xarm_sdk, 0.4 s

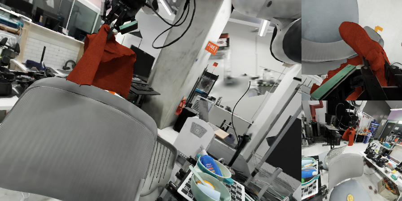R 717 292 533, 1 38 -93, 86 47 20, 22. Camera 293 602 507, 48 -85 -23, -75 -53 40
arm.set_servo_cartesian([716.6, 291.7, 533.0, 168.0, -18.7, 122.5])
arm.set_gripper_position(210)

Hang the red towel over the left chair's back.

arm.set_servo_cartesian([717.3, 292.6, 465.6, 168.9, -19.8, 124.3])
arm.set_gripper_position(0)
